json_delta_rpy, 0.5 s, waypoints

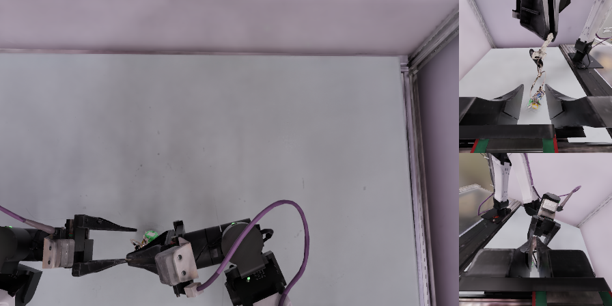R 298 10 278, -25 97 1, 93 24 26, 7. L 319 43 180, 1 -100 1, -100 -1 -1, 48. Camera 322 -140 1016, 20 0 -98, 2 -100 0

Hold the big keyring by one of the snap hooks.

{"right": {"position": {"x": 1.9, "y": -3.1, "z": -4.9}, "rotation": {"roll": -1.1, "pitch": 1.4, "yaw": 0.5}, "grip": 0.00}, "left": {"position": {"x": -11.0, "y": -5.9, "z": -6.5}, "rotation": {"roll": 0.5, "pitch": 1.4, "yaw": 0.3}, "grip": 0.28}}
